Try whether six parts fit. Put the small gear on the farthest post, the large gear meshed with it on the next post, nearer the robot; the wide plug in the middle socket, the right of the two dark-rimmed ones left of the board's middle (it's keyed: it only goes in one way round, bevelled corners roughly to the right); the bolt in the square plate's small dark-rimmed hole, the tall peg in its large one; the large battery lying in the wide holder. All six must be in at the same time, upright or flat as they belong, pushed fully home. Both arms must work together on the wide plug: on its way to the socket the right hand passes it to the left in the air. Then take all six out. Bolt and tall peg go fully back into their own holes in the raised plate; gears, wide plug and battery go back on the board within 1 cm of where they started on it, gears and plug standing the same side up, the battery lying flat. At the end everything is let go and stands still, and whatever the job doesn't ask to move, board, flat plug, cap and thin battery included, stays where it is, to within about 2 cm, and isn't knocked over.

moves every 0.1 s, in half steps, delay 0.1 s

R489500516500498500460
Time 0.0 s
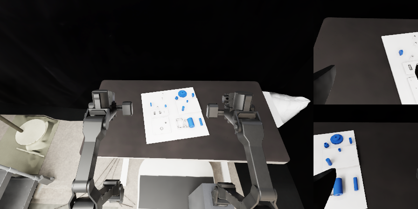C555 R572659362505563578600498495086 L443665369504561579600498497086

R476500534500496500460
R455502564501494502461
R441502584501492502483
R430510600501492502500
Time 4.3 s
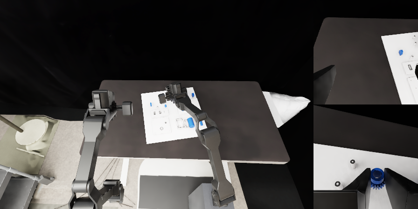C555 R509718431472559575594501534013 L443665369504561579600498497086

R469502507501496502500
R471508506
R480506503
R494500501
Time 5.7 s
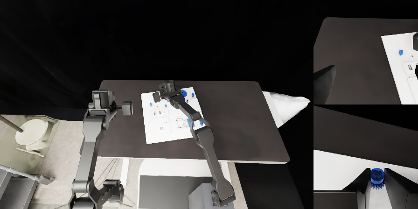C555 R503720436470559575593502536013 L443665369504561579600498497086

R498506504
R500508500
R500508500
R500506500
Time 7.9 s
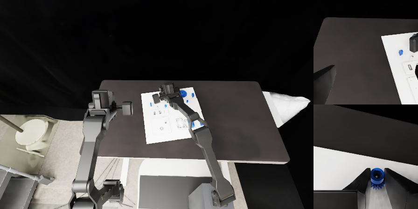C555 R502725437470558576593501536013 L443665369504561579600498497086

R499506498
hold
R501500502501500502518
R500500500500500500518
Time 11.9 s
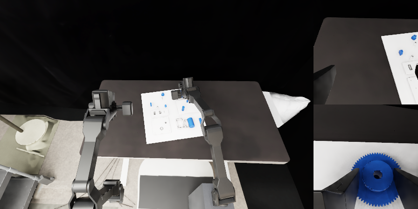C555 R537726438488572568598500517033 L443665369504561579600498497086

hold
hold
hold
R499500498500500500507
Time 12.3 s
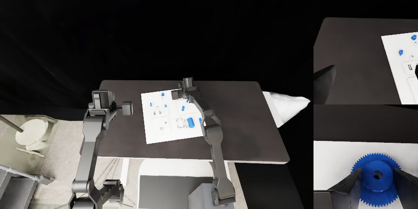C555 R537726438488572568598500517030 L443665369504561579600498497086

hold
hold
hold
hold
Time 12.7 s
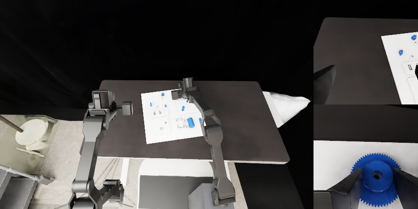C555 R537726438488572568598500517031 L443665369504561579600498497086

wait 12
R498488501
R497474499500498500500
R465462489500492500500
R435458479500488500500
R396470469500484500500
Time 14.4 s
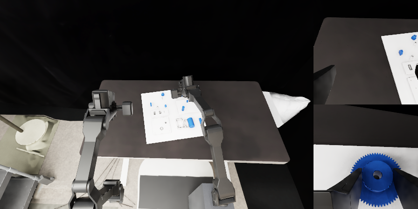C555 R531720436485572568598500521031 L443665369504561579600498497086

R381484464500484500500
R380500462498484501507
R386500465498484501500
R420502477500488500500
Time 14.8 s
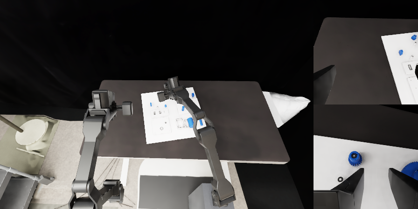C555 R507718429476572565594501533026 L443665369504561579600498497086

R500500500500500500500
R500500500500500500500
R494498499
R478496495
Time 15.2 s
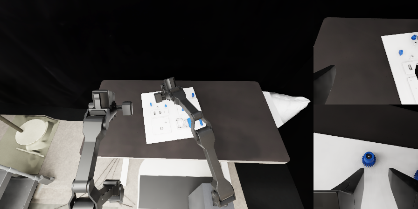C555 R505718429476572565594501534026 L443665369504561579600498497086

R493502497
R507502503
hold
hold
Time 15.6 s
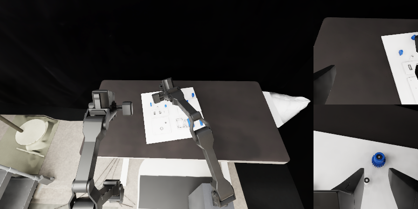C555 R503718428475572565594501535026 L443665369504561579600498497086

hold
hold
hold
R514502503500502500523
R530500507500504500523
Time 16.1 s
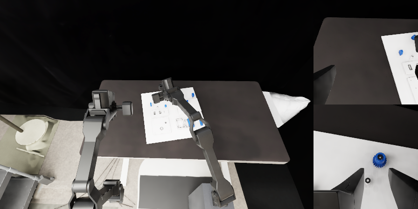C555 R503718428475572565594501535039 L443665369504561579600498497086

R560498517500508500510
R580498523500510500500
R591504526502512499500
R589512522502512499500
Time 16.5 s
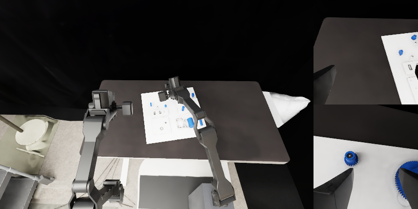C555 R519718432480572566596501527049 L443665369504561579600498497086

R559518515500508500500
R531522509
R508514502
R503508501
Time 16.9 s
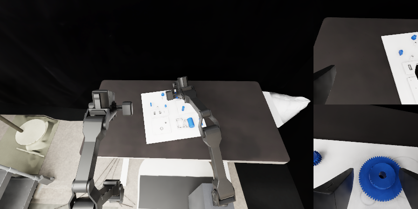C555 R527722434483572567597501524049 L443665369504561579600498497086

hold
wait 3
R506508506502504499500
R509518511
R505522508
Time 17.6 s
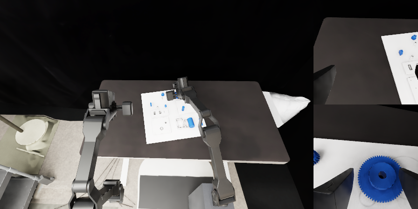C555 R527724435484572568597500523049 L443665369504561579600498497086

R504522502
R500510500500502500478
R499508498500500500478
R500502500500500500491
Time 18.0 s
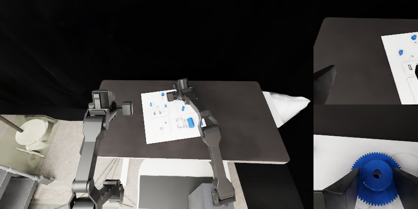C555 R528726435484572568597500523030 L443665369504561579600498497086

R503500501
hold
hold
R500502500500500500507
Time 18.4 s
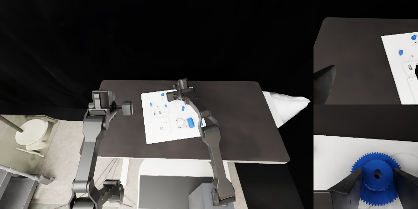C555 R528726436484572568597500522030 L443665369504561579600498497086

hold
R500490500
R499478498
R479468492500496500500
R457458487501492502500
R421466476500488500500
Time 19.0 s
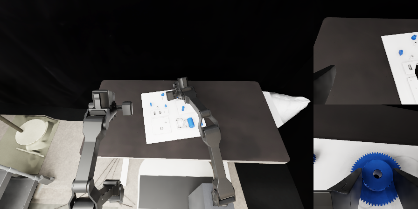C555 R526722435483572567597500524031 L443665369504561579600498497086

R401480470500486500500
R399492466500486500500
R409496472501488502500
R439502482500492500500
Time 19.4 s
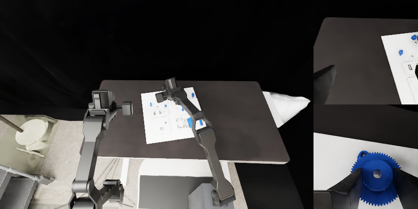C555 R507719429476572565594501533031 L443665369504561579600498497086

R459508488
R486506497
hold
hold
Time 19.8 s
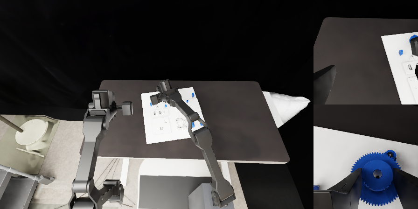C555 R500720427475572565593501536031 L443665369504561579600498497086

hold
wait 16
R499506498
R499510498498498501500
R502514499
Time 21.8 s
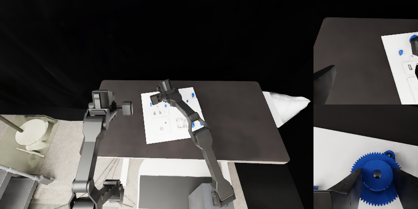C555 R500720427475572565593501536031 L443665369504561579600498497086

R502510499
R502510499
R500508500
R498506501
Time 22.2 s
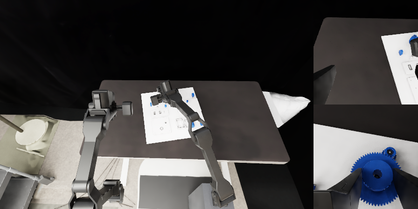C555 R500722427474572564593501536031 L443665369504561579600498497086

R500506500
R501506502
R501506502
hold
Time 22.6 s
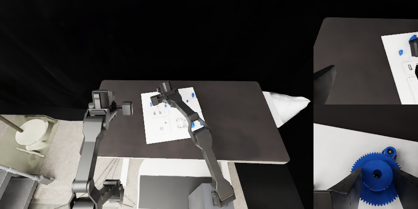C555 R500722427475572564593501536031 L443665369504561579600498497086

R503504501
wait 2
R500510500
R499514498
R499518498
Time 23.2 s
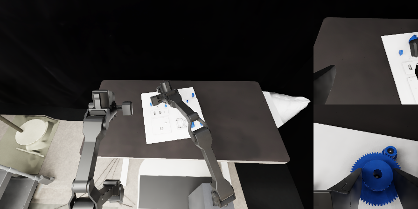C555 R500723427474572564593501536031 L443665369504561579600498497086

R500518500
R500514500
R500510500
R500506500
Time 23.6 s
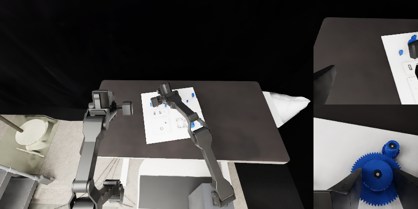C555 R501726427474572564593501536031 L443665369504561579600498497086

hold
R500502500500500500518
R500502500500500500518
R500502500500500500510
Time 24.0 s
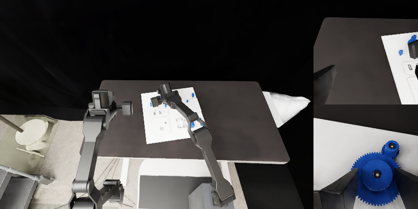C555 R501727427474572564593501536045 L443665369504561579600498497086

hold
hold
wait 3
R502486499
R500470500
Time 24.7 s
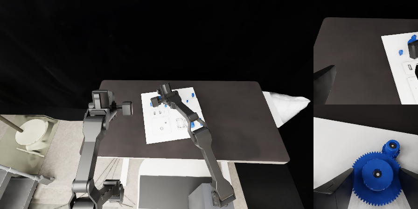C555 R501727427475572564593501536048 L443665369504561579600498497086

R525462494494504499500
R553460491489508497500
R589478484481512496481
R610492481478516495481
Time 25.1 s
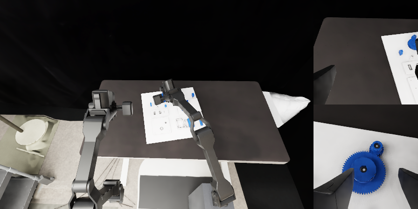C555 R510719425479577560595502531036 L443665369504561579600498497086

R618502478477516493493
R616504477477516493508
R607502478480514494500
R596500480481512493500
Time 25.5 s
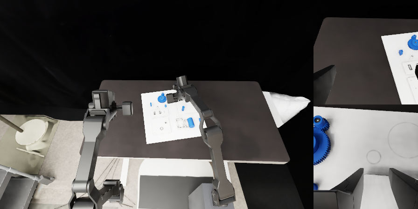C555 R533720421488587549598502520027 L443665369504561579600498497086

R569504485487510494500
R544506491491506496500
R517508497
R506500499
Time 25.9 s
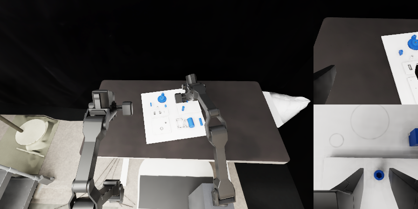C555 R543720419492590543599501516027 L443665369504561579600498497086

hold
hold
hold
hold
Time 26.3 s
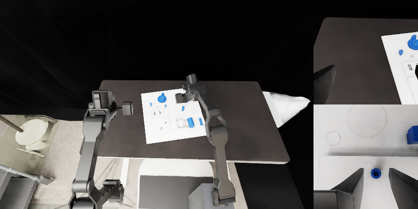C555 R543721419493590543599501515027 L443665369504561579600498497086

R498510501
R498524501
R498528501
R500526500
R500514500500502500479
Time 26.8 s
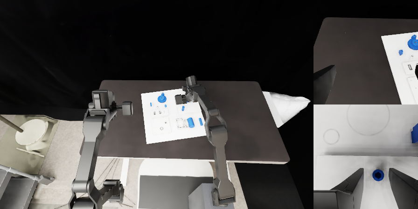C555 R543724419493590543599501516027 L443665369504561579600498497086

R500506500500502500479
R502504499500500500492
hold
R499504498
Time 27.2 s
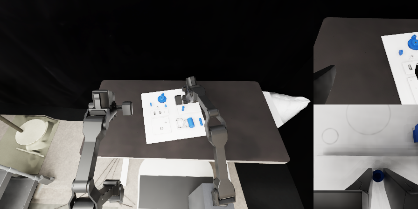C555 R543725419493590543599501515009 L443665369504561579600498497086

hold
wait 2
R500492500
R500482500
R499474498
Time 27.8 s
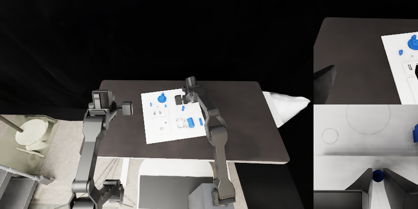C555 R543724419493590543599501515009 L443665369504561579600498497086

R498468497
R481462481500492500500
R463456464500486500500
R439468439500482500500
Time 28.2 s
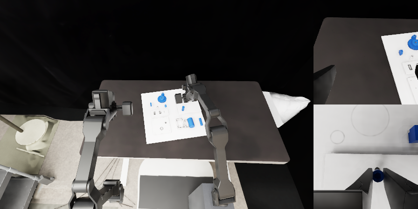C555 R540717416491590543598500519009 L443665369504561579600498497086

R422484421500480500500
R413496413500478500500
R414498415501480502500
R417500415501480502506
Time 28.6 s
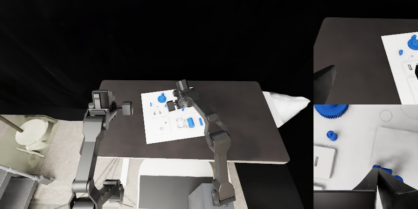C555 R525715401486590541595500532001 L443665369504561579600498497086

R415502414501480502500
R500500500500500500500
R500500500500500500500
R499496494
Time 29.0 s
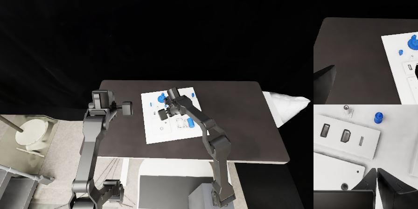C555 R516715392482590540592501539002 L443665369504561579600498497086

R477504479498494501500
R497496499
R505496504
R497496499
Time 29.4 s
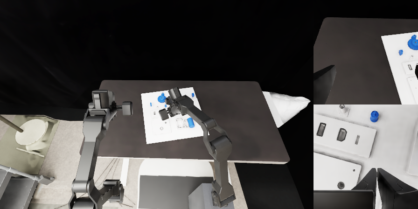C555 R515715391481590540592502540002 L443665369504561579600498497086

hold
hold
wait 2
R511498510497502499530
R524502516493506497530
